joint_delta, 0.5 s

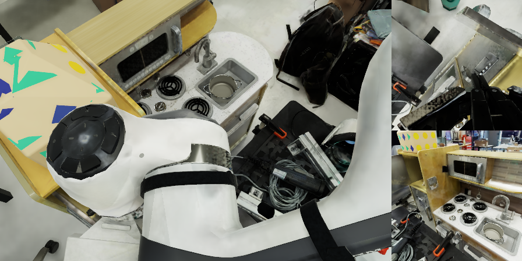R joints 64 -6 -14 -133 -2 129 98, 331 384 435, 2 5 -100, 74 68 5, 0. Camera 191 364 976, 33 -30 -89, -68 -74 0

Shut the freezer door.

R534563569626450406629500
